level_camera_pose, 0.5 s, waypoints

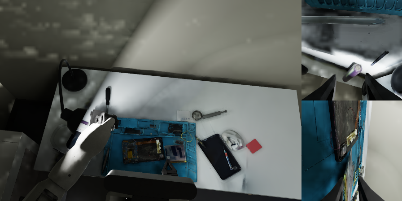R 102 1292 281, -4 32 95, -1 -95 32, 20. L -268 1283 484, -49 83 29, -12 26 -96, 40. Camera 1326, 1 91 42, 100 -2 0
R525823320496532595499405532020 L433821371451583529488526404040

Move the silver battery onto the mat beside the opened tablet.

R524826319492547588498412547021 L433821371451583529487525404041
